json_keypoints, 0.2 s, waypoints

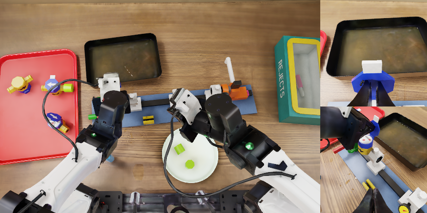R 239 3 211, 46 71 -53, 84 -55 0, 2. L 338 175 139, 86 9 -50, 10 -99 0, 7. Camera 24 35 906, 31 0 -95, -1 -100 0
{"right": {"points": [183.5, -81.9, 274.8, 230.1, 9.1, 211.1, 248.4, -2.9, 211.2]}, "left": {"points": [235.2, 164.4, 199.5, 339.5, 162.1, 138.9, 336.8, 188.6, 139.0]}}

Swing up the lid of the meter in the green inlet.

{"right": {"points": [183.5, -81.9, 274.8, 230.3, 8.9, 211.0, 248.2, -2.7, 211.1]}, "left": {"points": [236.1, 165.1, 200.5, 340.9, 162.8, 140.5, 338.1, 189.3, 140.6]}}
